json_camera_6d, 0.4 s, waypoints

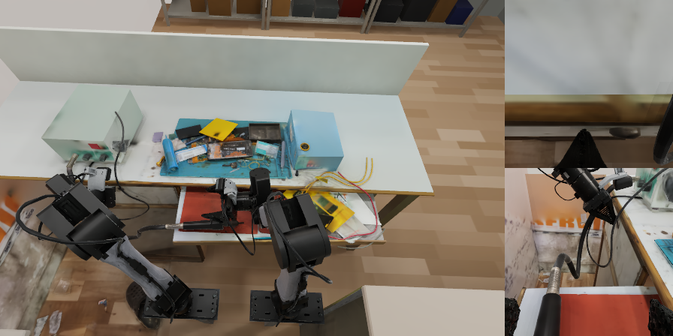R -138 107 838, -99 6 15, 4 -83 55, 86. L -492 83 954, 4 -14 99, 100 2 -4, 0. Camera 874, 2 -54 -84
{"right": {"position": [-0.138, 0.107, 0.838], "rotation": [-0.159, -0.549, -0.821, 0.038, -0.834, 0.551], "gripper": 0.086}, "left": {"position": [-0.492, 0.083, 0.954], "rotation": [0.012, -0.990, -0.137, 0.999, 0.018, -0.038], "gripper": 0.000}}

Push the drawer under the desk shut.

{"right": {"position": [-0.138, 0.107, 0.838], "rotation": [-0.158, -0.548, -0.822, 0.034, -0.835, 0.550], "gripper": 0.087}, "left": {"position": [-0.498, 0.082, 0.946], "rotation": [0.044, -0.985, -0.164, 0.999, 0.046, -0.005], "gripper": 0.013}}
